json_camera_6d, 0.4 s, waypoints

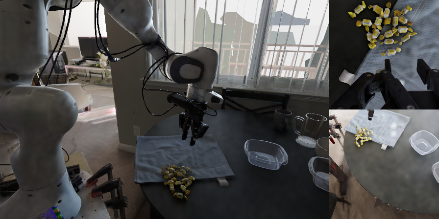R 93 121 734, -16 94 30, -58 -34 74, 45. Camera 557, 0 -92 -40
{"arm": {"position": [0.093, 0.121, 0.734], "rotation": [-0.798, 0.054, -0.600, -0.580, -0.338, 0.741], "gripper": 0.045}}

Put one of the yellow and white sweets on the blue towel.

{"arm": {"position": [0.097, 0.126, 0.726], "rotation": [-0.821, 0.049, -0.569, -0.551, -0.331, 0.766], "gripper": 0.045}}
